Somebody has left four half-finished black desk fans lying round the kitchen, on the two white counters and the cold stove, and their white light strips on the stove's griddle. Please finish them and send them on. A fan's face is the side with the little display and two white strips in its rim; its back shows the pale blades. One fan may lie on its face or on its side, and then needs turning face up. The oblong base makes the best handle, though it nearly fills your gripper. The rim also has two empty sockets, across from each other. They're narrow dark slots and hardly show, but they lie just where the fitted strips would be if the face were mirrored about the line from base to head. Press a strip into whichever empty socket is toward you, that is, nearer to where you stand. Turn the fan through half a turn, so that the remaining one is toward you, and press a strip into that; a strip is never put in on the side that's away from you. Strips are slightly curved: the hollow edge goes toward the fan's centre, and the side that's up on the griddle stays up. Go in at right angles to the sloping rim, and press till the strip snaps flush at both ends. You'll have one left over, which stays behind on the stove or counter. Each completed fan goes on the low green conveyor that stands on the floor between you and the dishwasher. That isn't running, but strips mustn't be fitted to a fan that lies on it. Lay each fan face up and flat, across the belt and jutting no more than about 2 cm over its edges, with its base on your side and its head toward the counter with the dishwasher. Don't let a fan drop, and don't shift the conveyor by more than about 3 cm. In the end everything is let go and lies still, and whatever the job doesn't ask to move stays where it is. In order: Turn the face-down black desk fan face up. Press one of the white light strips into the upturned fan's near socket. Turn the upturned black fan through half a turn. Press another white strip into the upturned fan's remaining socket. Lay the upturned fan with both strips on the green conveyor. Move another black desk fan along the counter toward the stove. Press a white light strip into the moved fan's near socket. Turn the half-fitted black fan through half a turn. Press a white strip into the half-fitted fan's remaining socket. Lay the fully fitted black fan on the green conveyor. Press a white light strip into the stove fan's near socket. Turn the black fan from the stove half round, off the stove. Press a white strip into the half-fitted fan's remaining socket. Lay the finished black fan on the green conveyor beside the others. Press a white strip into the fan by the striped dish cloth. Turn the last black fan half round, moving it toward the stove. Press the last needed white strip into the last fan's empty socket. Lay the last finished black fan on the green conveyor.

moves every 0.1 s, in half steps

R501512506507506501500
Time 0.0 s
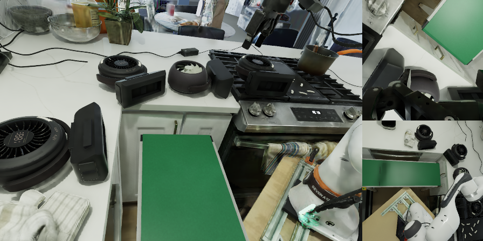C539 R564550407486599501432491427089e661493321

R502526513513514500500
R503556528532530502500
R507580539548544502500
R513598543560552508500
R521606541565556512500
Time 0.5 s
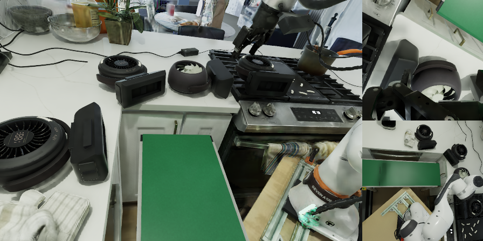C539 R562561413487596525419504442089e659494316

R526606543567556517500
R533604546567556522500
R532600549565552525500
R531598552563548526500
R527576549546534519500
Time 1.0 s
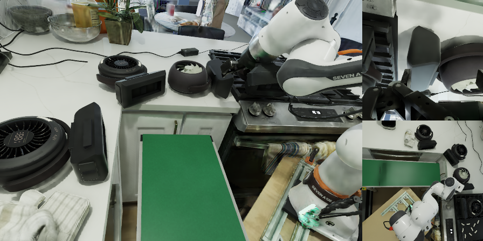C539 R563582422488577562404507473089e649498301

R523556549528520511500
R516524537514510506500
R508502525509504504500
R500496513505502502500
R498496505
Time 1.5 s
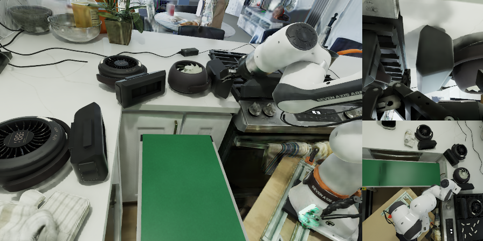C539 R566587426490572569402506480089e638500297

R498498505
R498496505
R499496507
R501496506
R500496504
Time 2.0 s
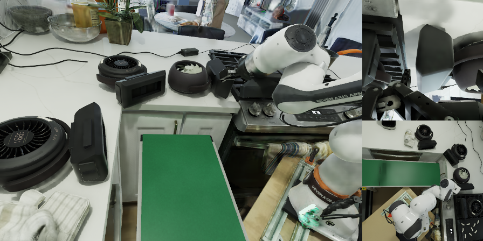C539 R565587427490571570402506480089e637500297

R499496503
R498496501
R499496498
hold
hold
hold
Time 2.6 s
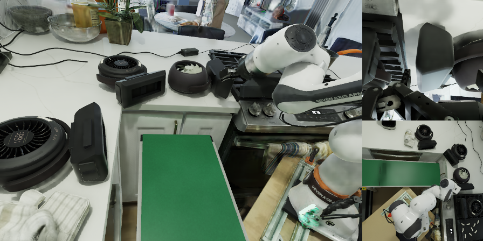C539 R565587427490570570402506480089e636500297

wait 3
R499514507
R498526514498502501500
R496538522
R494546528
R491558543
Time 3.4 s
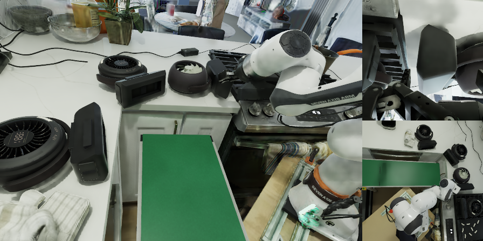C539 R566591429492570571402507481089e630500298

R487564554
R486550548
R485546546
R481538541496500505500
R482528531
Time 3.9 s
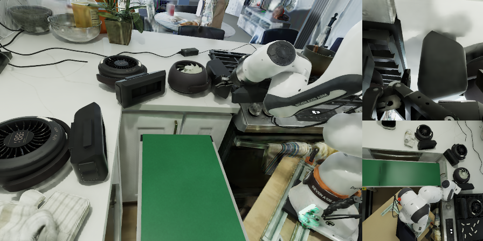C539 R565600437493570571402508482089e616500306

R483526529
R485522528
R486520525
R486518525
R487514522
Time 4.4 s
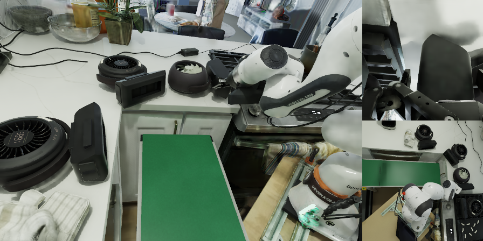C539 R565604441493571571402508482089e608501311

R486512521
R487510518
R486510516
R487510518
R485506514
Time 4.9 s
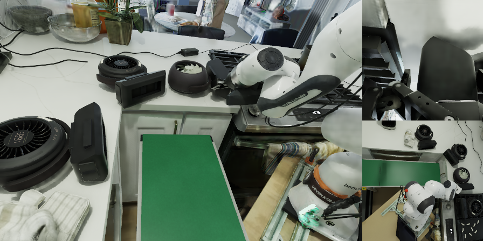C539 R565607443493571570402508482089e604502313

R486500512
R487496509
R488496506
R488496506
R489496505
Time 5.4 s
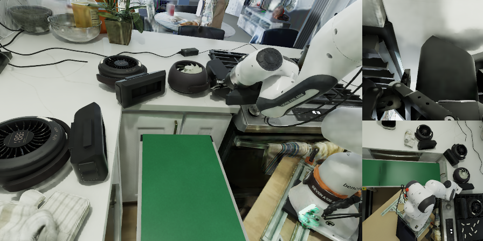C539 R564607444493571570402508482089e603502314

R491498505
R493498504
R496500500
hold
hold
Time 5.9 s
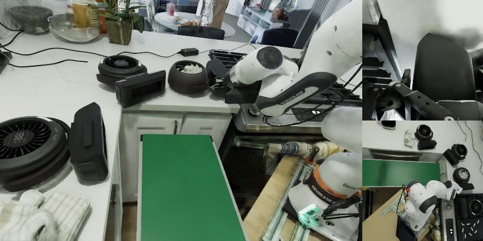C539 R563607444491571570402505482089e604501316

hold
hold
R502500499502500499460
R502500499502500499460
R503500501502500499460
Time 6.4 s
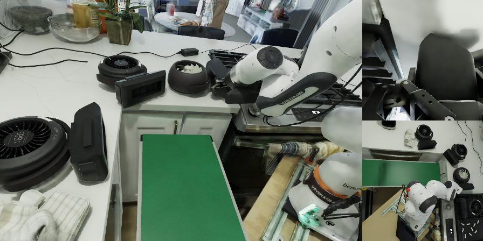C539 R563606444491571570402506482076e603502316

R497502499500500500460
R497502499500500500460
R497502499500500500460
R497502499
R497502499
R497502499
R497502499
R497502499
R497502499
R496490502497500499490
R497478504492500497490
R499452489477500494490
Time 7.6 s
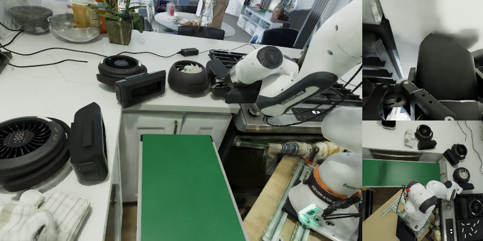C539 R564606444492571569402506482075e606500316

R502428477462498492490
R501406475444498491490e701426564
R502404472425498489490e676442576
R499408480412498486490e626458597
R490406489404494488490e573472616
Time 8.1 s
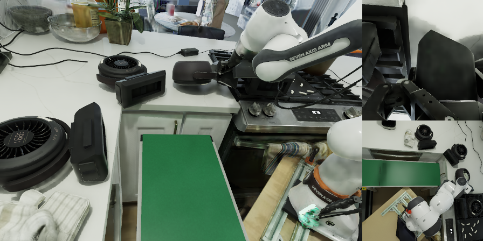C539 R566590442500588547402509484074e630491324

R476408519405492490490
R466416553410492492490
R460430581413494493490
R458446593419494494490
R460466579436494497490
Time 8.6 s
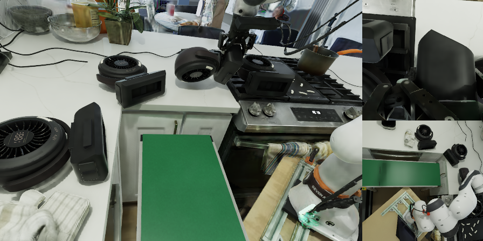C539 R566575449508600500402508480074e629491350

R457466583439494500490
R465468558453496501490
R468464552453496500490
R474470540458496501490
R475472535460494500490
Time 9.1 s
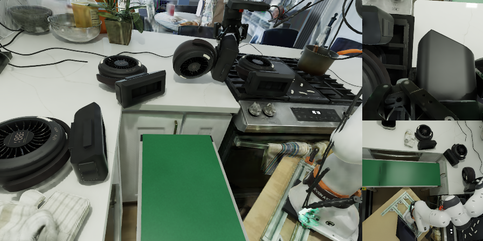C539 R563571461510596476402506480074e622502378

R474476533462494501490
R474482520471492501490
R476488510480492501490
R481492498487492502490
R485492488491492500490
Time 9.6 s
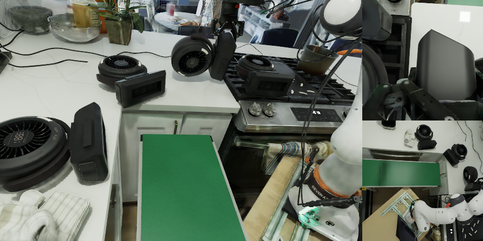C539 R561570467509593465402502480074e617513392

R491490482491492500490
R494488480493492499490
R495492482493492499490
R496498488496494500490
R499502494
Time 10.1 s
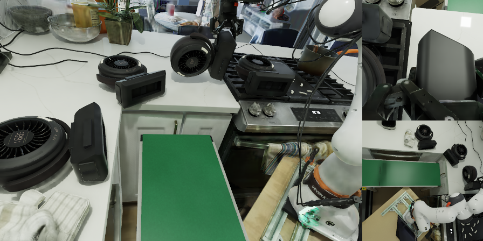C539 R559568464512592463403503476074e615515392

R501504497
hold
hold
hold
hold
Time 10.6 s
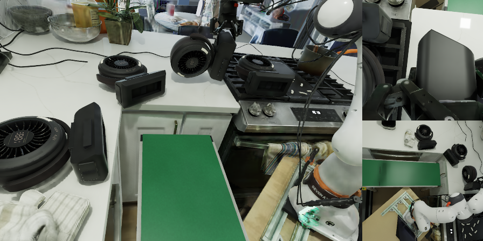C539 R560569465511592462403502476074e615515392

hold
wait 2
R494488480499518503490
R490476463499536507490
R482478429495566512490
R480484403493590513490
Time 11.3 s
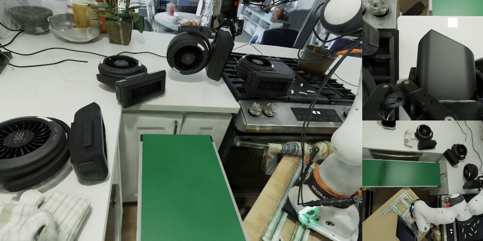C539 R555566460499591458400496493074e618511389

R482494381484606513490
R489506364476612510490
R499528370473600505490
R505550383471586501490
R512566418481558498490
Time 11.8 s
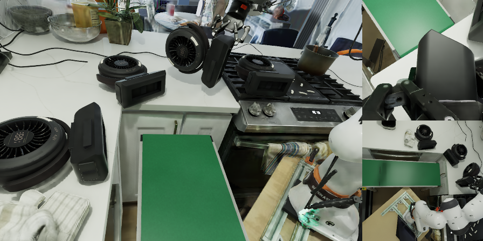C539 R550565442467582454413492548074e628496369

R512568449492536497490
R512550476498522496490
R508528489501516497490
R504510495501512497490
R504500498504510498490
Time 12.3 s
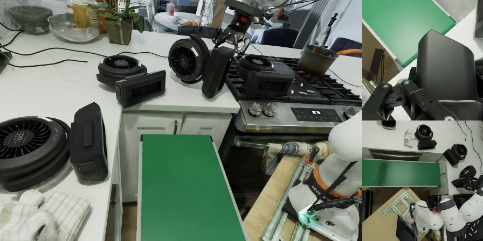C539 R551572437463581454418495556074e629494363

R502498499504508498490
R502498499504508498490
R503500496502506499490
hold
hold
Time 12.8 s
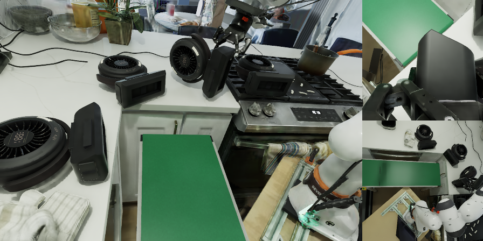C539 R551572437462582456420494559074e630493361

hold
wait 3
R496500502
R496506505
R496512505
R496512505
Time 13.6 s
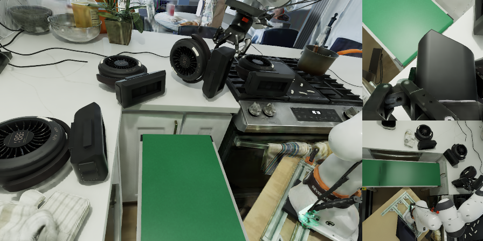C539 R551572437462582457420494559074e630493361

R497516504
R497520504
R498518505
R498520505
R498522505
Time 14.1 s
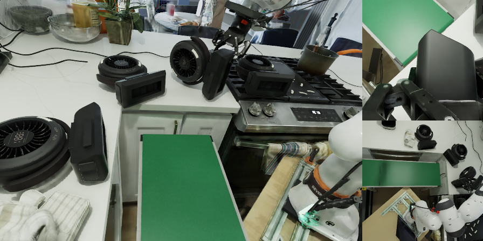C539 R551574437462582457420495560074e630493361

R497524504
R497526504
R497528504
R500500500500500500490
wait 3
R500506500
R500510500
R500516500
R500520500
R500524500
R500528500
R500530500
